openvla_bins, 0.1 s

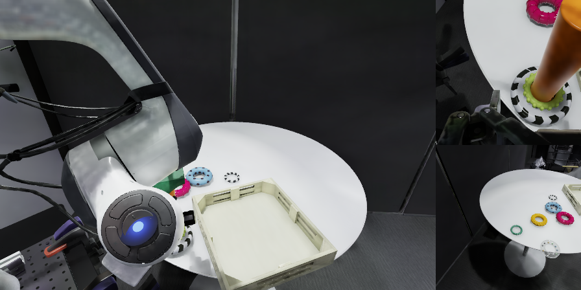R -132 185 540, -16 31 94, 97 -13 21, 88. Camera 536, 0 -87 -49

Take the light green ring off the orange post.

128 129 128 128 128 128 255
